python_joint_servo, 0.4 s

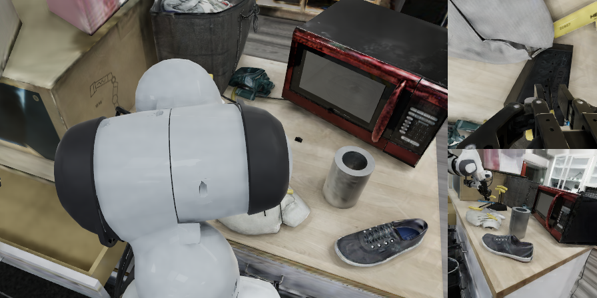R joints 16 -8 8 -157 -1 177 0, 468 207 106, 43 17 -89, -41 91 -3, 22. Camera -151 -93 854, 62 22 -76, 33 -94 -1
arm.servo_j([0.283, -0.136, 0.136, -2.735, -0.022, 3.094, -0.001])
arm.gripper.move(0.022)

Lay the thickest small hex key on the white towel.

arm.servo_j([0.289, -0.060, 0.143, -2.743, -0.034, 3.285, 0.014])
